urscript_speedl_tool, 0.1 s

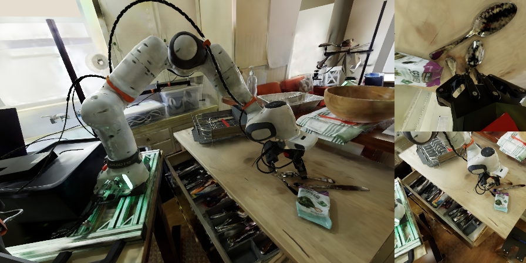R 400 485 494, 39 91 -10, 28 -1 96, 18. Camera 500, -5 43 90, 99 11 0

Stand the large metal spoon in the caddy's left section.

speedl(in_tool([0.000, 0.000, 0.000, 0.04, 0.00, 0.02]), a=5)
rq_move(230)
